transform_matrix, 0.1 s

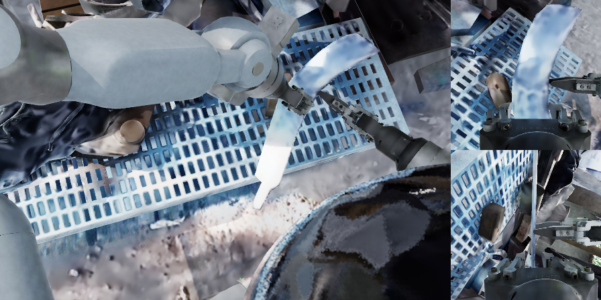R 412 -229 803, 85 50 -18, -6 43 90, 26. L 426 -175 790, 7 -42 -91, -82 -54 19, 61. Camera 79 56 1657, 32 -9 -94, -28 -96 0
right matrix: -0.525 -0.063 0.849 0.412 0.752 0.432 0.497 -0.229 -0.399 0.899 -0.179 0.803; gripper: 0.026
left matrix: 0.571 -0.818 0.068 0.426 -0.728 -0.543 -0.420 -0.175 0.380 0.190 -0.905 0.790; gripper: 0.061

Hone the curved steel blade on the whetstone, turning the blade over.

right matrix: -0.524 -0.065 0.849 0.445 0.756 0.424 0.499 -0.210 -0.392 0.903 -0.173 0.799; gripper: 0.016
left matrix: 0.571 -0.818 0.068 0.426 -0.727 -0.542 -0.421 -0.175 0.382 0.191 -0.904 0.790; gripper: 0.036
